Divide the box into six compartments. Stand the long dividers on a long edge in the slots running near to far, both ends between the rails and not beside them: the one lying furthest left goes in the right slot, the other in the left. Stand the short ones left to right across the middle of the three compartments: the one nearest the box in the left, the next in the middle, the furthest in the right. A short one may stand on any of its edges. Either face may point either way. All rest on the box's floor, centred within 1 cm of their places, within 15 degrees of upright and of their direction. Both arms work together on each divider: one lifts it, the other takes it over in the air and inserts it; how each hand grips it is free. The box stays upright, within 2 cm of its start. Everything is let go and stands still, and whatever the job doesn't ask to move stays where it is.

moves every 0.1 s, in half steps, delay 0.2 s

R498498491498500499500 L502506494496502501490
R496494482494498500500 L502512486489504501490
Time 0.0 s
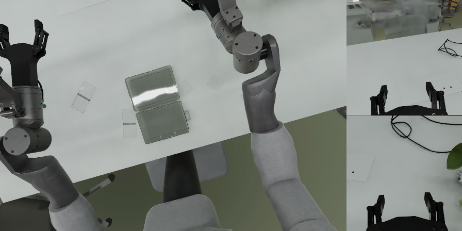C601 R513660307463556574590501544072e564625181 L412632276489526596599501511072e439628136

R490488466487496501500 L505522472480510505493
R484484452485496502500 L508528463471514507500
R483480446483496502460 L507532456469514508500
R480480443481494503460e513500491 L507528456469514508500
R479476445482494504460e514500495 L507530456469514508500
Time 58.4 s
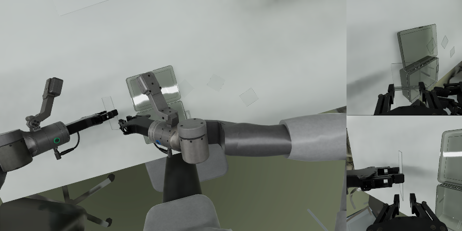C601 R461655214429571500569569520019e588597217 L450665218561577517575437518046e381575145

R495498503 L499498502504494486500e502512484
Le501510490
L503496503
L503496503
L503496503
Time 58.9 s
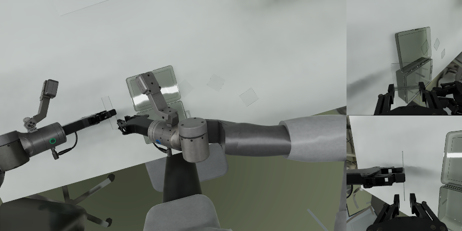C601 R460655215427569500567571520019e589598216 L450665218568571521568429520046e381576142

L503496503
L501498502
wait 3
R484514498
R472528495
R478520488
R480518489
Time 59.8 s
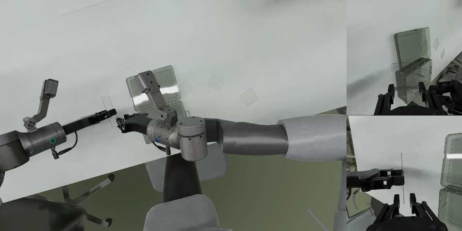C601 R459657215427569501567571520019e587599216 L450665219568571521568429519046e381577142

R478518490
R478520488
R486514490
R491506494499500502481
R495502495499500502481
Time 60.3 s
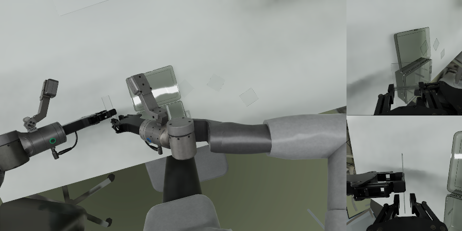C601 R454662214427569501567571520019e582602215 L450665219568571521568429519046e381577142

R499502496500498500491
R499500496
R499500496
R499500496
R499500496 L500498500500500500519
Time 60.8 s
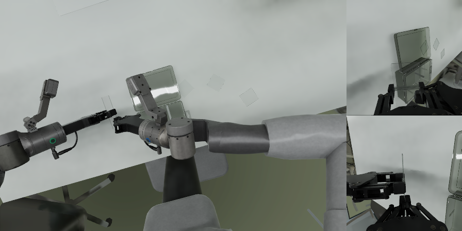C601 R453662214427568501567572520001e582603215 L450665219568571521568429519047e381577142

L500498500500500500519
L496494499500500500514
L490490497
L490490497
L492490498
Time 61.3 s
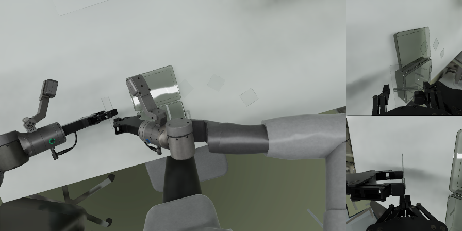C601 R453662213427568500567572520001e581603215 L450664218568571521568429519065e381576142

L493488496
L490488497
L494492498
hold
hold
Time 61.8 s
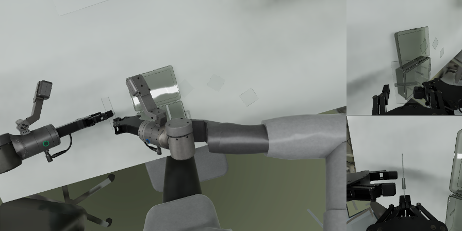C601 R453662213427568500567572520001e581603215 L448662218568571521568429519065e380575141

hold
R511502497502502492500 L498496499
R520502493504502486500 L496494499
R532502482506500477500 L490488497
R545504477509498467499 L487484494
R545500471509498467500 L483482495
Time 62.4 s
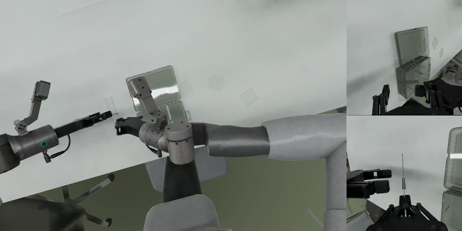C601 R457663212433574503573566520001e581602216 L447661217568571521568429519065e380574140

R545500472509500467499 L485482496
R545502472509498465500 L486486498
R545500472511498466500 L488488497
R545500472511498468500 L492492498
R543502472508498469499 L496496499
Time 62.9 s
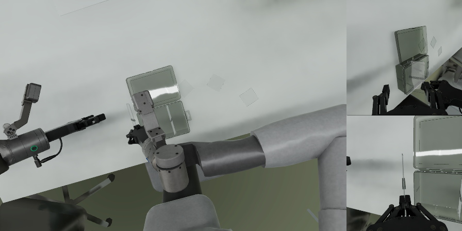C601 R470664207460591510590537524001e574601220 L443657216568571521568429519065e379572137

R525500484505498481499e442434561
R523498500511496482500e436420562
R524500494509498482499
R522500494509498482499
R517500498508498486499e449452522
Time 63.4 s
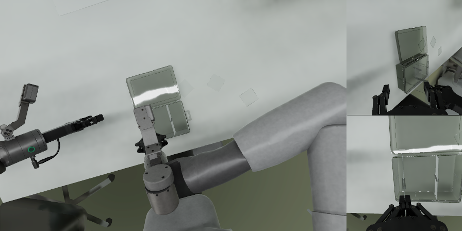C601 R479665201481597515596515526001e561591229 L442656216568571521568429519065e379571137

R512504503506498491500
R510510501504500493500
R511514499502500492500
R509512498502500492500
R508508500
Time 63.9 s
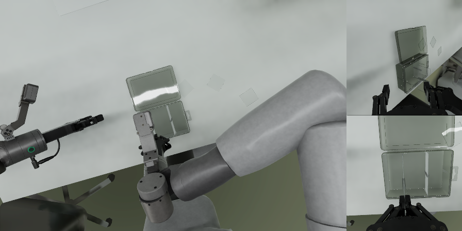C601 R483666200491598519596504527001e551582234 L442656216568571521568429519065e379571137

R502508501
R501512502
R500510500
R499506498
R497504497
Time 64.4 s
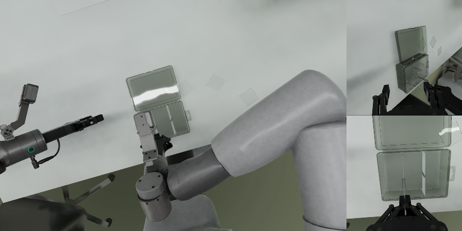C601 R484668200494598520597500526001e548581234 L442656216568571521568429519065e379571137

R496504499
R496504499
R497502497
hold
hold
hold
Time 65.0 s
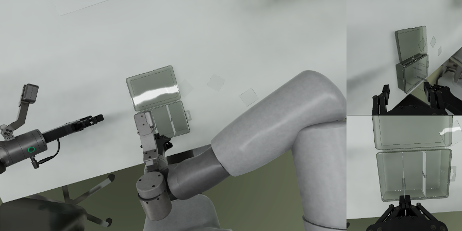C601 R484668200494598519596501526001e548581233 L442656216568571521568429519065e379571137

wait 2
R500502500
hold
R500506500
R499510502
R502514501
R502514501
R502514499
R500514500
R500514500
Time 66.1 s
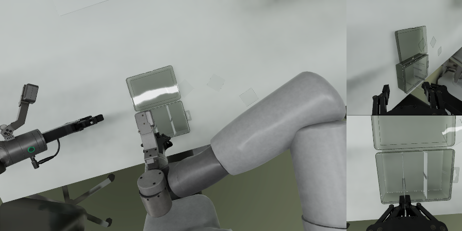C601 R484671200494598519596501526001e548582233 L442656216568571521568429519065e379571137

R500514500
R501510498
R501504498e505510495
Re505508497
R506500502
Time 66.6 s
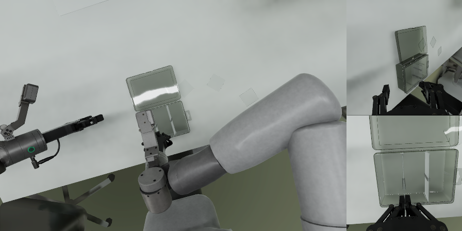C601 R484674199493598519596501527001e548584232 L442656216568571521568429519065e379571137

R507500504
R507500504
R505500503
hold
hold
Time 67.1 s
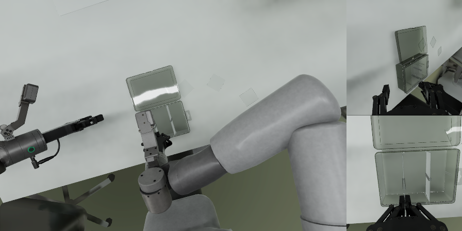C601 R484674199493598519596501527001e549585232 L442656216568571521568429519065e379571137

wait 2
R500504500
R500506500500498500500
R500510500
R498510499
R496512499
R497512497
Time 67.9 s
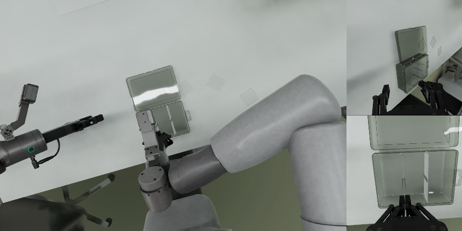C601 R485675200494598520596500527001e549585232 L442656216568571521568429519065e379571137

R497512497
R497510497
R497510497
R497510497
R497510497
R497510497
R497510497
R497510497
R497510497
R497510497
R497510497
R497510497
R497510497
R497506497
R497502497
R497492497
R497482497
R496480499
